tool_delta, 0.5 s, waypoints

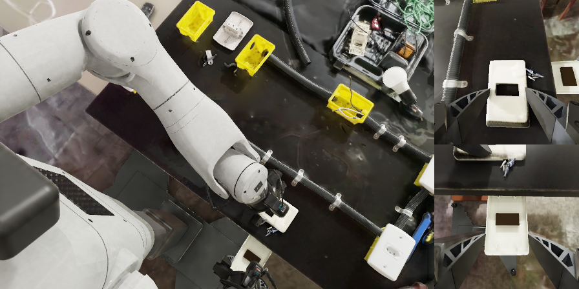R 68 842 -128, 20 93 29, 81 1 -58, 73. L 141 809 34, 40 89 -21, -58 7 -81, 72. Camera 826, 0 97 24, 100 0 0

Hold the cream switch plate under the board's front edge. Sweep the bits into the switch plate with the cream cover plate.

R500500501500500500483 L502545497499499500484
